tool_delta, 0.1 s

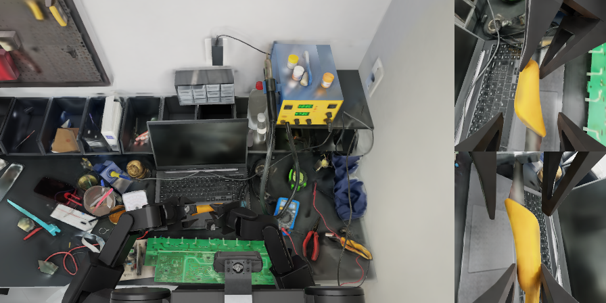R -51 1045 361, -69 53 49, 6 -64 76, 23. L -115 1033 350, 66 67 34, 18 29 -94, 52. Camera 1180, 0 87 49, 100 0 0

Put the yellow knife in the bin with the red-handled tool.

R500500500500500500484 L502499512499501501499
